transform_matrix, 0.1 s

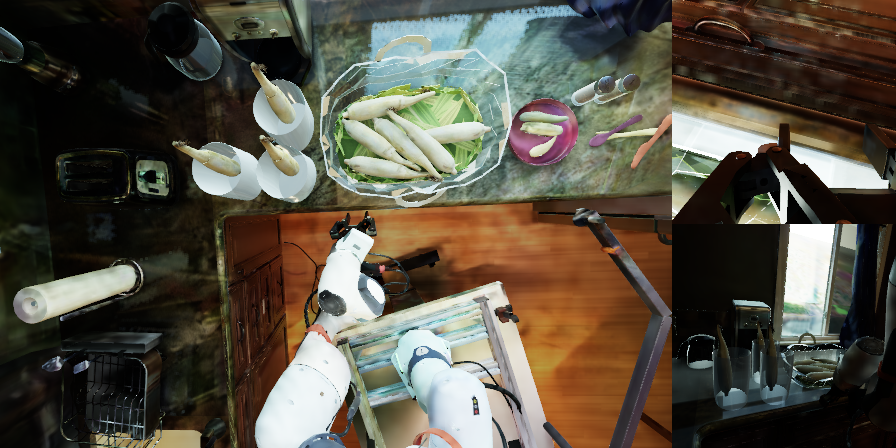R 458 55 195, 46 -33 -82, 20 94 -27, 55. Camera 490 51 1066, -4 9 -100, -31 -95 -7
matrix: -0.865 0.200 0.461 0.458 0.042 0.943 -0.330 0.055 -0.500 -0.266 -0.824 0.195; gripper: 0.055

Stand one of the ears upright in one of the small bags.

matrix: -0.954 0.012 0.298 0.426 -0.053 0.976 -0.209 0.040 -0.294 -0.216 -0.931 0.265
